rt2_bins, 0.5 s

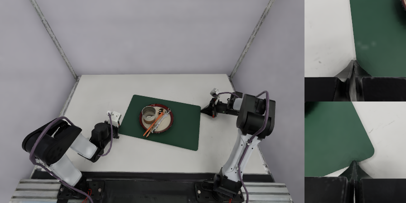R 431 -312 19, 44 82 -36, 83 -53 -19, 0. L 326 184 19, 89 -27 -36, -32 -94 -10, 0. Camera -114 -34 796, 62 3 -78, 2 -100 -2

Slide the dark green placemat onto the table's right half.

0 137 125 128 127 127 120 255 118 117 128 130 130 135 255
